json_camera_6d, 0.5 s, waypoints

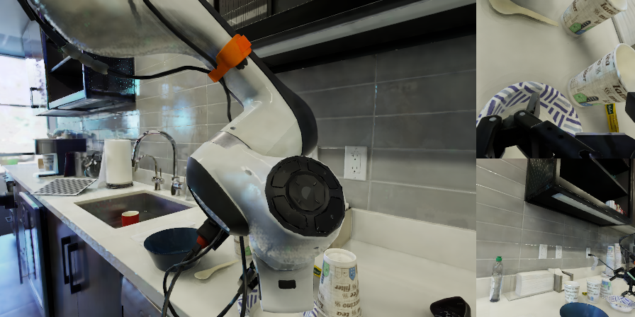R 60 204 501, 1 52 85, 69 -62 37, 83. Camera 358, -1 -100 -10
{"arm": {"position": [0.060, 0.204, 0.501], "rotation": [-0.726, -0.582, 0.366, 0.687, -0.625, 0.370], "gripper": 0.083}}

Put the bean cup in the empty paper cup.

{"arm": {"position": [0.074, 0.226, 0.530], "rotation": [0.015, -0.953, 0.304, 0.932, -0.097, -0.350], "gripper": 0.084}}
